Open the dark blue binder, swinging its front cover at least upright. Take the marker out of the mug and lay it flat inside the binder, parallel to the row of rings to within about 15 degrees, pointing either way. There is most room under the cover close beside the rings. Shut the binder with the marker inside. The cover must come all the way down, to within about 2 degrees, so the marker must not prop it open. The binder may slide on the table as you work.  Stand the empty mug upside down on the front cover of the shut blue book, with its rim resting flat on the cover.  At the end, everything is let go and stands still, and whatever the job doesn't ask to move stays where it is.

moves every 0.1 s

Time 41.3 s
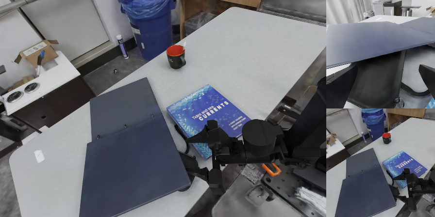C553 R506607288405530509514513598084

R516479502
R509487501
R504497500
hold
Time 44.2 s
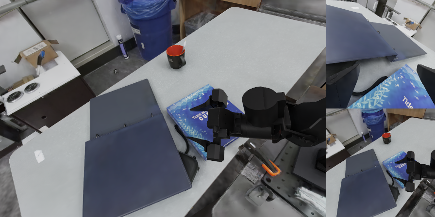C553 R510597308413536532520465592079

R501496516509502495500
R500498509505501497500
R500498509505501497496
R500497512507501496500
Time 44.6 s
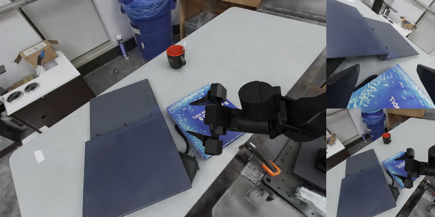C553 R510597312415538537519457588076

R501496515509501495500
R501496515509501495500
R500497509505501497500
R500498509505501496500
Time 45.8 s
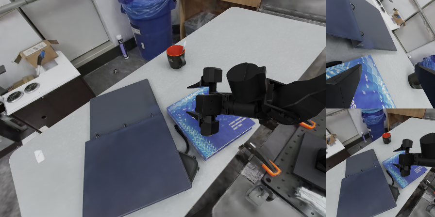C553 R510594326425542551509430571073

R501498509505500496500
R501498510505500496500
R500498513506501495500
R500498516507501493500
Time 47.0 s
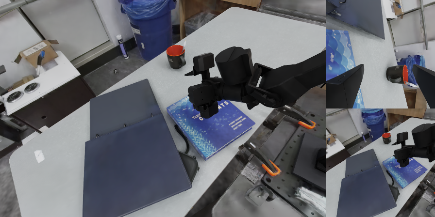C553 R510592339435545561490415552067

R500499512505500493500
R501498515506500492500
R501498515506500492500
R501499515506500492500
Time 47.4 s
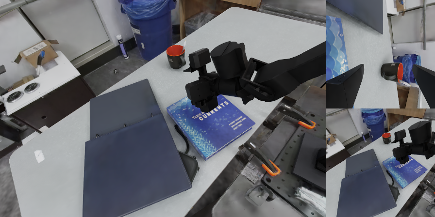C553 R510592345440547564481413546067

R501499515506499491500
R501498516506499491500
R500498516506500492500
R500499515506500492500
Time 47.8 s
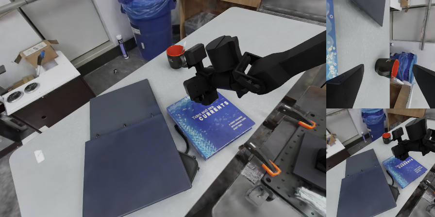C553 R510592351444548568470412538067

R501499515506500491500
R501499515506499491500
R501499515505499491500
R501499515505499491496
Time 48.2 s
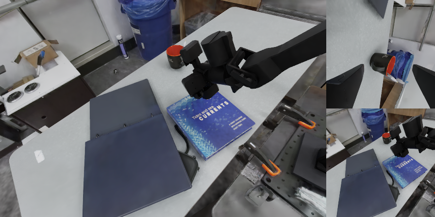C553 R511592356449549570461414532067

R501499516505499491500
R501499516505499491500
R501499515505499491500
R501500515505499491500
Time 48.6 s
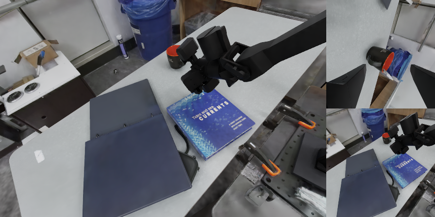C553 R511592363454551573448418525061

R501499515505499491500
R501499516504499491500
R501499515504499490500
R500499515504499491500
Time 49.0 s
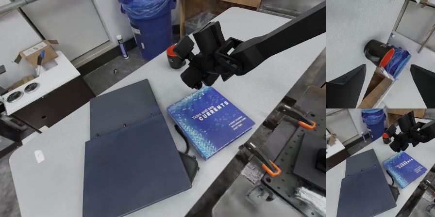C553 R511592368459552575437424519061

R501499515504499491500
R501500515504499490500
R501500516504498490500
R501500516504498490496
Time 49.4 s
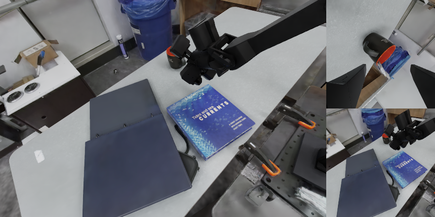C553 R511593374465553577427433513061

R502500516504498491500
R501500515503499491500
R500500515503499490500
R501501515503499490500
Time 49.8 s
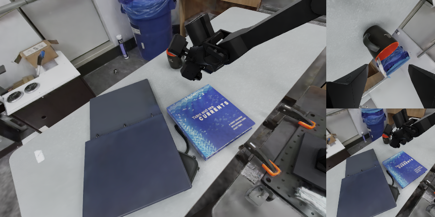C553 R511593380469554578420441509055

R501501515503498490500
R501502515503498491500
R501501515503498491500
R500501510502499494500
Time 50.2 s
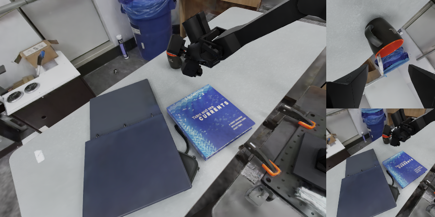C553 R512594386474555580412452504055

R500500511501499494500
R500501513501499493500
R500501514502498492500
R501502513502498492500
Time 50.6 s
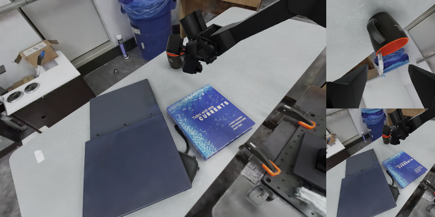C553 R512595391477555580408461501055

R500502513502499493500
R500500509501499495500
R500501508501499497500
R500502508501500497500
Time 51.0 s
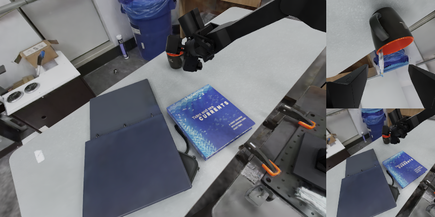C553 R512595394480556581406467499055

R499502508
R499502507501500498500
R499502507501499497500
R500502507
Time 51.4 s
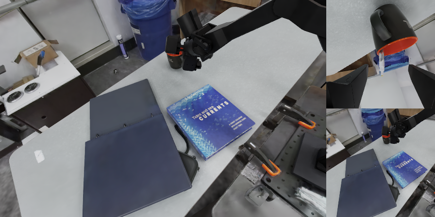C553 R512596397481555581405470498055

R500501506500500498500
R499502505
R499501504500500498500
R499502504
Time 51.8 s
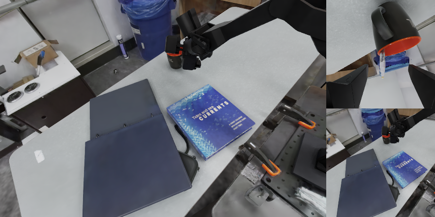C553 R511597399482556581404472498055

R500501505501500498500
R500501505
R500501505501499498500
R500501504
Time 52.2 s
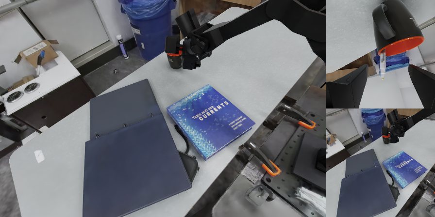C553 R511598401483556581403475497055

R500501505
R499501505500500499500
R499501505500500498500
R499501503
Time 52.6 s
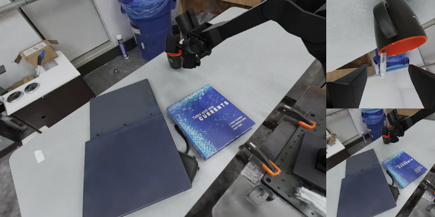C553 R511598403484556581403477497055

hold
hold
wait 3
R500501503500500500494
R502503506500501500494
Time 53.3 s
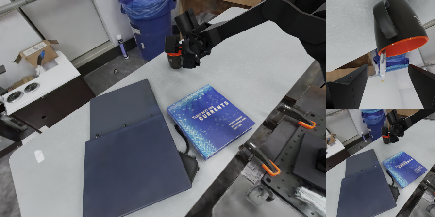C553 R511599404484556581403477497050

R502503507500501500489
R501502507
R501502506
R500502505
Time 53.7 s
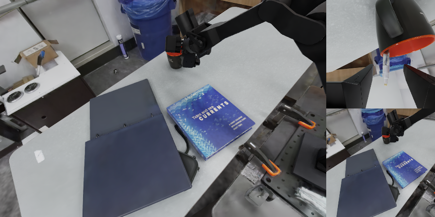C553 R512600406485556581403477497042

R500501505
R500501503
R500501503
R500502504
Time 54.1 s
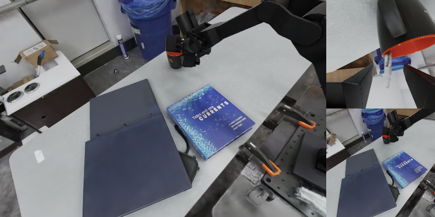C553 R512601408485556581403477497042

R500502504
R500502504
R500502504
R500502504
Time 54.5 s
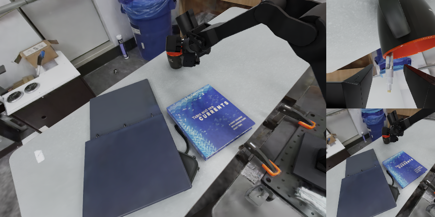C553 R512602409485556581403477497042

R500502504500501500500
R500502505
R500502504
R499501502500500500494
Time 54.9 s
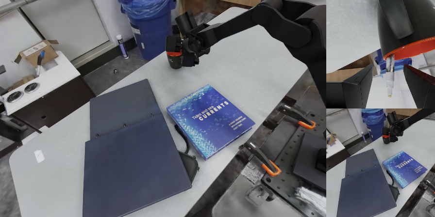C553 R512602411485556582403477498041

R499499500500500500494
R500500500500500500488
R500500500500500500488
R500500500500500500488
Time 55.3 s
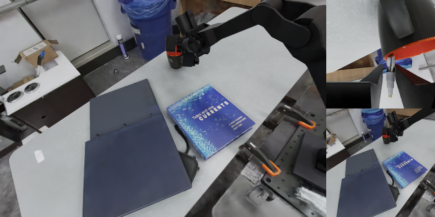C553 R512602411485556581403477498016

R500500500500500500490
R500500500500500500488
R501500500500500500493
R500500500500500500495
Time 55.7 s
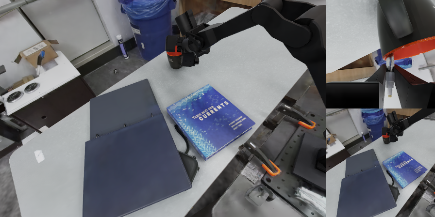C553 R512602411485556582403477498008

R500500500500500500495
R500499500500500500495
R500500500500500500504
hold
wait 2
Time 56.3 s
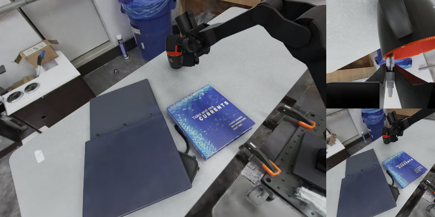C553 R512602411485556581403477498007

R500483500
R500464500
R499446500
R499440500
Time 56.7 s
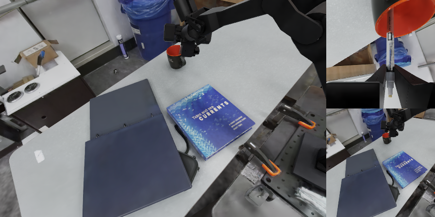C553 R511591411485556581403478498007

R496461495498500503500
R494483491496500505500
R491495489495500507500
R491493488495500507500
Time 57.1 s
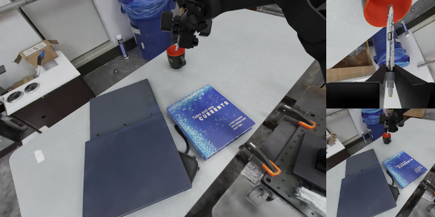C553 R510581408483559579404473499007

R492492490496500507500
R491496489496500506500
R491502489495500506500
R491504488494500507500
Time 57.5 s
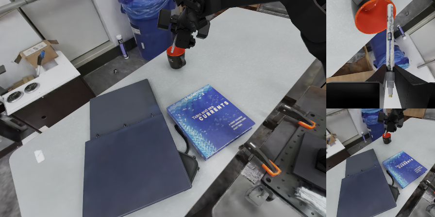C553 R506579404478563574407464503007

R491503488494500507500
R492502490495500507500
R492503490495501506500
R492503489495501506500
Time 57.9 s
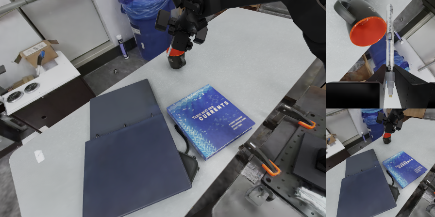C553 R503581399473567569410456507007

R491504488494501506500
R491504488494501506500
R492504489494501506500
R492504489494501506500
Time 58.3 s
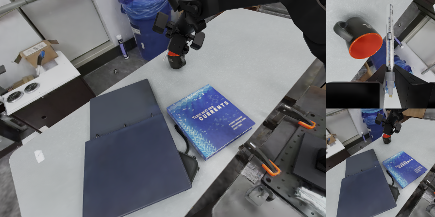C553 R500583395469570565414451512007

R492504488494501506500
R492505487494501506500
R492505488494501506500
R492505489494501505500
